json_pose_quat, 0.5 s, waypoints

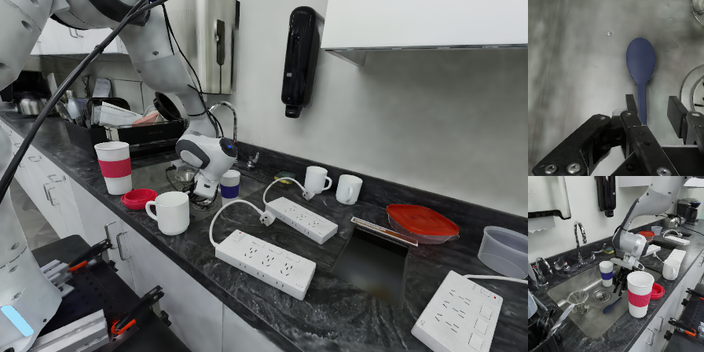R 506 160 66, -1 62 -79, 100 1 0, 32. Camera 25 -495 513, 78 50 -38, 56 -82 8
{"arm": {"position": [0.506, 0.160, 0.066], "rotation": [0.234, -0.666, -0.670, -0.229], "gripper": 0.032}}

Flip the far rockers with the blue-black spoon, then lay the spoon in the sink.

{"arm": {"position": [0.505, 0.121, 0.201], "rotation": [0.234, -0.664, -0.672, -0.229], "gripper": 0.071}}
